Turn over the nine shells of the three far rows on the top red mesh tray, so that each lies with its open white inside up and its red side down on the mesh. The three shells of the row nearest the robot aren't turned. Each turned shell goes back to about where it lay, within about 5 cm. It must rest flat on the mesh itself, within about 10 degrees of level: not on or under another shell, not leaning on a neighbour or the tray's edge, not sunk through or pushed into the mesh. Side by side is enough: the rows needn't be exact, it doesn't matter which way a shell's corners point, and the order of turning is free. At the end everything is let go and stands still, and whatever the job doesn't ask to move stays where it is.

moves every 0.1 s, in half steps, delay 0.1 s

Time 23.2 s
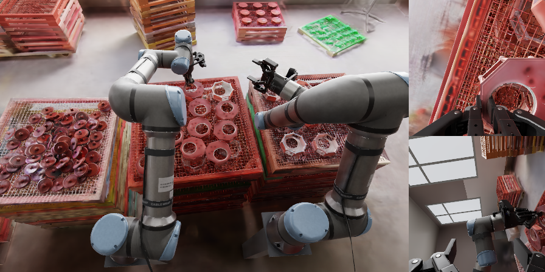C558 R551665435425500566491599490083 L480732476501600508545507411014

L500412494
L500386494
L500356486497494492490
L499336477494490483490
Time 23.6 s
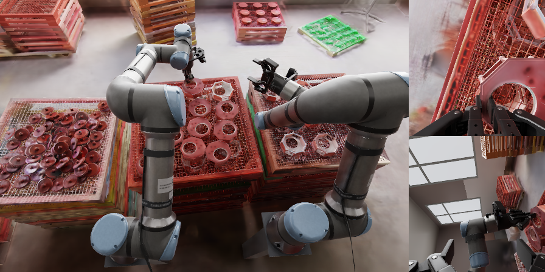C558 R551665435425500566491599490087 L480723475501600508545506411014

R490502493505498494500 L497322456483482465490
R481502485512498490500 L497316439476474450490
R455506466530492474500 L500330409458464431490
R433506448548488460500 L505346387446454414490
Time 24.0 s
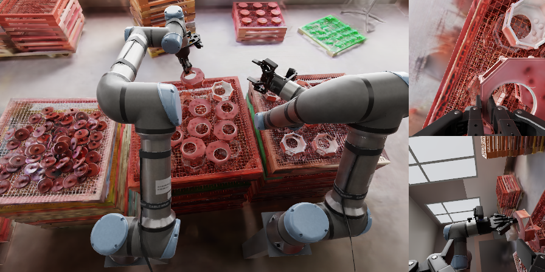C558 R550666435425500566493599492087 L480703470513599502551495414014

R403510423574482441500 L514376362429448403490
R376514404595478427500 L520402346417446398490
R358516389613476420500 L530436336405448397490
R345518379623472415500 L537462329396452397490
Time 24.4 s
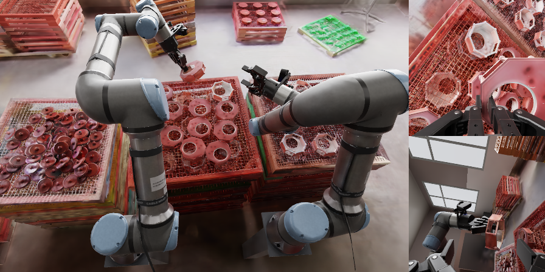C558 R539667427420500560515597519087 L481688454550585482556453432014

R333518377630472416500 L544482330391460400490
R327518377633472419500 L547496333388468406490
R334516391625474431500 L543502351397478417490
R340514405614476440500 L539506367406486428490
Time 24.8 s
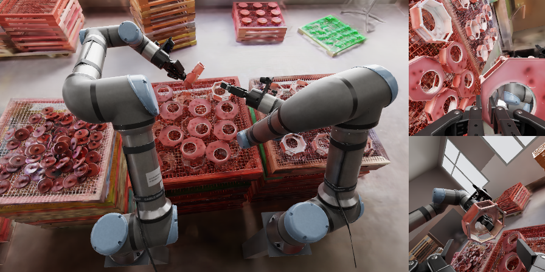C558 R519670412414500551539563567087 L486685433582543464534411471014

R366510430589480455500 L532504398426492444490
R389512451567486467500 L524502421442496460490
R421508473545490479500 L517500450462498473490
R447506486525494488500 L509502470477498484490
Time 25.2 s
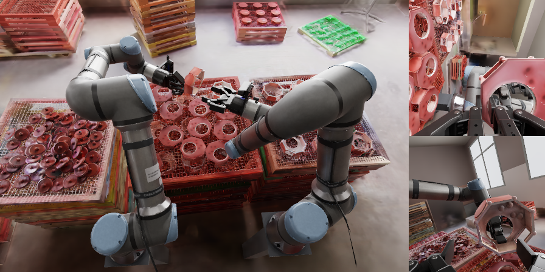C558 R504671404410500543542526587087 L490685420591510459512401502014

R469502495514498494500 L505502483487498491490
R483502501507500498500 L503502491493500496490
R490502502 L501504496
R496502502 L501504499
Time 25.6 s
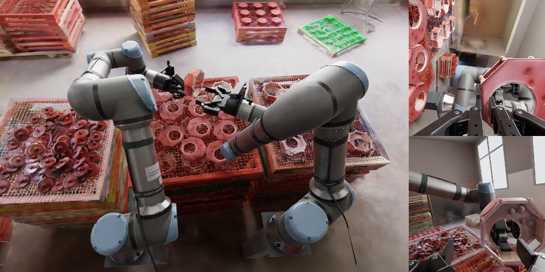C558 R498671402409500541541514590087 L491685416591501459506401511014

hold
hold
hold
hold
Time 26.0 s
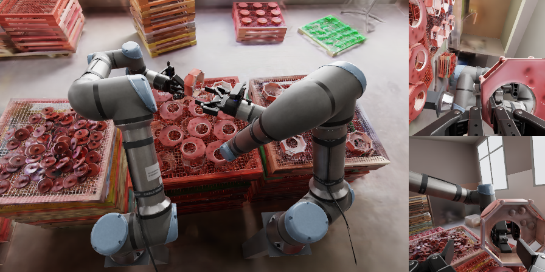C558 R497671402409500542541513590087 L491686416591500459505401512014

hold
hold
R487500505500500500460
R475500509500500500460
R455502518501500499460
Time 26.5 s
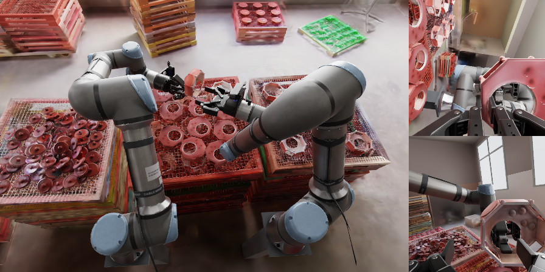C558 R497671402409499542541513590087 L492686416591500459505401512014

R441502525
R441502525501500499460
R447502522500500500460
R464502515500500500460
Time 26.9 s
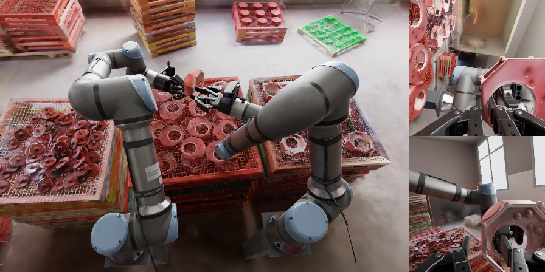C558 R491671405409499542541513590047 L492686416591500459505401512014

R478502509500500500460
R487502505500500500460
R494500503500500500473
R496500502500500500487
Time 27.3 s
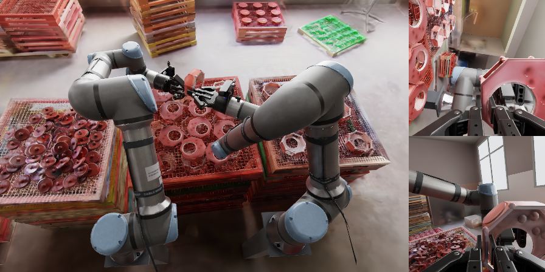C558 R487671406409499542541512590010 L492686416591500459505401512014

R499500501500500500492
R500500500500500500495
R500500500500500500495
R500500500500500500495 L499500499500500500520
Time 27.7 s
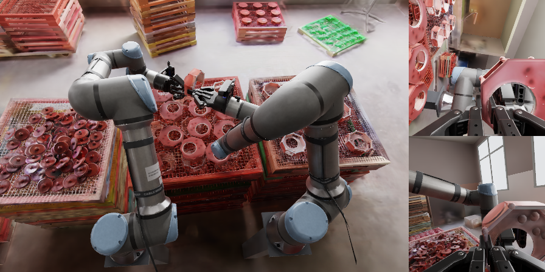C558 R487671406409499542541512590005 L492686416591500459505401512014

L499500499500500500520
L492500503500500500520
L483500506500500500520
L462500517500500500511
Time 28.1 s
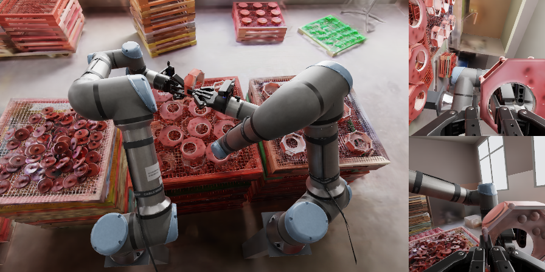C558 R487671406409499542541512590004 L491686416591500459505401512028

L446500526
R499498507493500496495 L412502536499494499500
R498496511487500493495 L383502544499488499500
R493492531467504486495 L339504549499478499500
